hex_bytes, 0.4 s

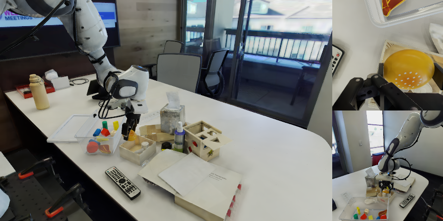R -183 536 843, -23 97 5, 31 3 95, 71. Camera 649, 0 43 90, 100 1 0

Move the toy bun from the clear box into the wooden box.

8068007FC7F77FF806A72
